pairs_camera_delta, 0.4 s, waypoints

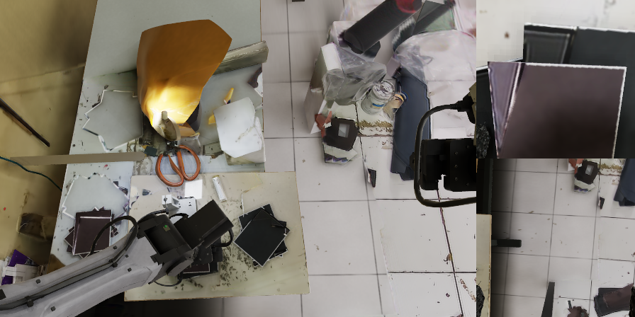R 309 3 537, -4 -6 100, 100 -4 4, 94. L -102 186 755, -1 21 98, 99 -12 3, 94. Camera 799, 0 -40 -92

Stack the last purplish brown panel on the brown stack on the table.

R: position x=+0 y=+0 z=+0 | L: position x=-2 y=+4 z=+6 rotation rx=+0.2 ry=+0.3 rz=-0.4 grip=+1
